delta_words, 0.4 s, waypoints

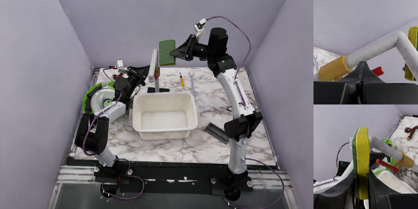R 61 537 612, -88 7 46, 34 77 54, 13. L -60 646 633, 45 -26 86, 25 -88 -40, 0. Camera 974, -2 85 53, 100 3 0

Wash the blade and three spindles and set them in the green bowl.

R left 10 down 1 near 1 tipaway 0 close 13 L right 32 up 5 near 6 tipnear 3 ccw 3 tipright 3
